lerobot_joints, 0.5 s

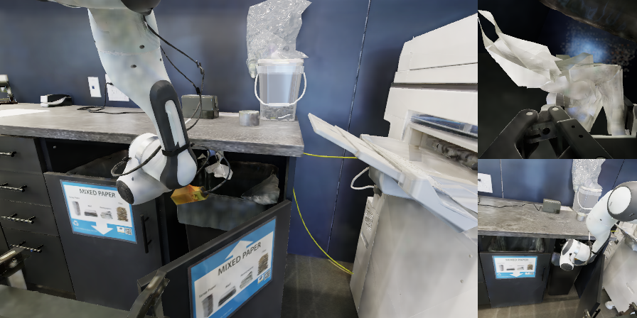R joints 7 66 5 -93 -151 108 142, 788 42 -113, 95 -32 -3, 28 87 -40, 52. Camera 13 -235 162, 93 20 -31, 22 -98 2
{"j1.pos": 6.9, "j2.pos": 66.0, "j3.pos": 4.7, "j4.pos": -92.5, "j5.pos": -151.4, "j6.pos": 108.1, "j7.pos": 142.0, "grip.pos": 59}

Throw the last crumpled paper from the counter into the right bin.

{"j1.pos": 9.5, "j2.pos": 67.5, "j3.pos": 1.9, "j4.pos": -90.4, "j5.pos": -151.2, "j6.pos": 109.1, "j7.pos": 144.8, "grip.pos": 100}
